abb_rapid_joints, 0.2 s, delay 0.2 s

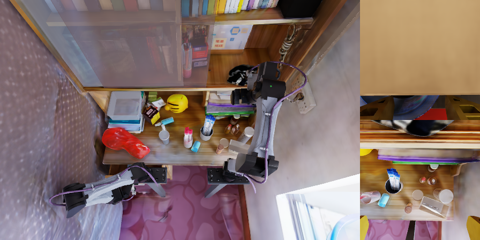R joints -13 77 97 -84 -5 -12, 271 -255 478, 45 0 -89, 1 -100 0, 93. L joints 118 158 36 0 44 -48, 63 336 -11, 80 0 -60, 0 100 -1, 45. Camera -195 22 1166, 46 2 -89, 1 -100 -1
T_ROB_R: MoveAbsJ [-12.7,76.9,97.5,-84.4,-5.5,-11.9], vmax, fine, tool0;
T_ROB_R: g_MoveTo 93.0;
T_ROB_L: MoveAbsJ [118.5,158.5,35.8,0.3,44.0,-48.4], vmax, fine, tool0;
T_ROB_L: g_MoveTo 45.3;

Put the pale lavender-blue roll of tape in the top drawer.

T_ROB_L: MoveAbsJ [125.4,154.1,37.4,-15.0,38.9,-40.3], vmax, fine, tool0;
T_ROB_L: g_MoveTo 46.3;
